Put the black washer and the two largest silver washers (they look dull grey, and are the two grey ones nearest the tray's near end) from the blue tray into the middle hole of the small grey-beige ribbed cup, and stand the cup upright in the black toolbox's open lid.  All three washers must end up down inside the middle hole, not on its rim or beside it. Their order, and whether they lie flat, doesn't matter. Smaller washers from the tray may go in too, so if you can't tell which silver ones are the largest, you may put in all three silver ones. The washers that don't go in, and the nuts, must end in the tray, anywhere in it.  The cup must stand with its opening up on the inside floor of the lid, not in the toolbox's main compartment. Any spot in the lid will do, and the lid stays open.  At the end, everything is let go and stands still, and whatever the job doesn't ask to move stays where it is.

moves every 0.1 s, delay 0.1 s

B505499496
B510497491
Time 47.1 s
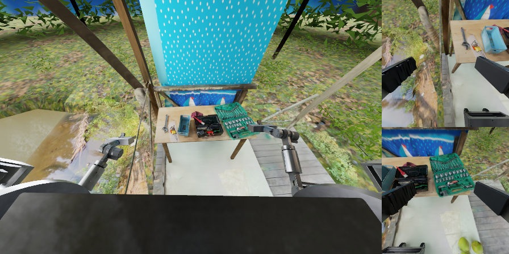C552 R632706413502567574600497500096e634669276 L371724395502569573600497500096e367672260 E500552

B514496486
B518495483
B520494482
B520494481
B521494480
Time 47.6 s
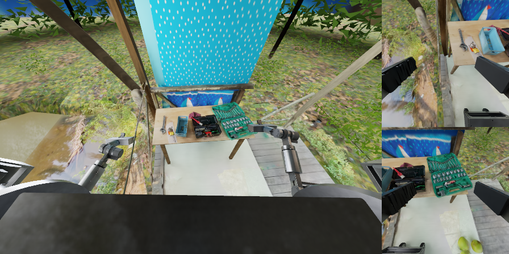C551 R632700414504567574600497497096e631663278 L371718403504569572600497497096e363666267 E500552

B521494480
B521494480
B521494480
B521494480
B520494481
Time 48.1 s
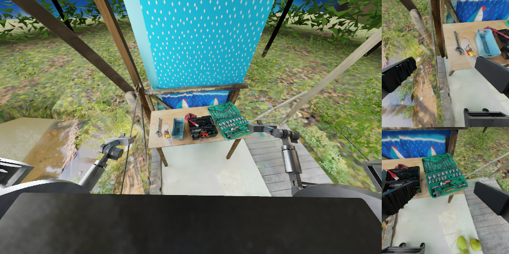C552 R633704415502567574600497500096e635667279 L372721398502569573600497500096e368669261 E500552

B520494481
B520494480
B521494480
B521494480
B521494480
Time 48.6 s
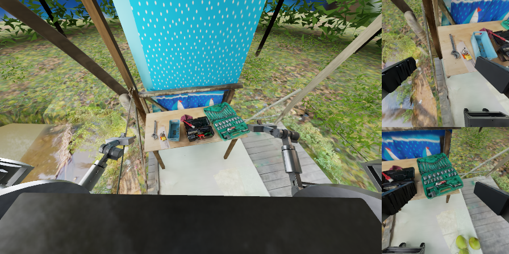C552 R633699418502567574600497499096e634662282 L372717402503569573600497499096e366665266 E500552

B521494480
B521494480
B521494480
B521494480
B521494480
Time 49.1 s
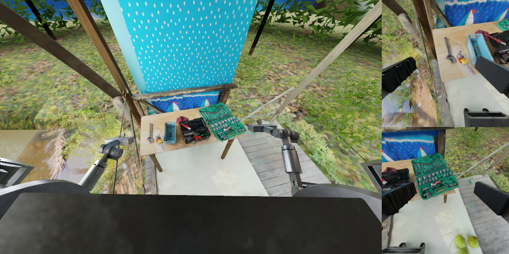C553 R630701415502567574600497499096e631664278 L369719399503569573600497499096e363667262 E500552

B520494481
B520494481
B520494480
B521494480
B521494480
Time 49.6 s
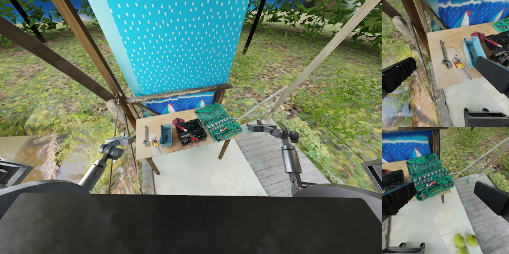C552 R631700411503567574600497499096e632663275 L370718396503569573600497499096e364666260 E500552

B521494480
B521494480
B521494480
B521494480
B521494480
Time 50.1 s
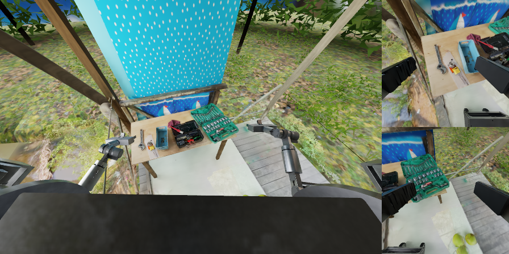C552 R632705412503567574600497499096e632667276 L371722398503569572600497498096e364670262 E500552

B521494480
B521494480
B521494480
B521494480
B521494480
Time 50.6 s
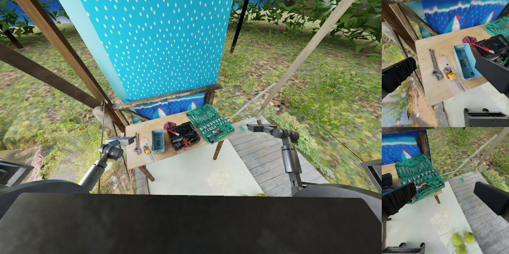C552 R629701413502567574600497499096e631663277 L368718397503569573600497499096e363666260 E500552

B521494481
B521495481
B521495481
B521495480
B521494480
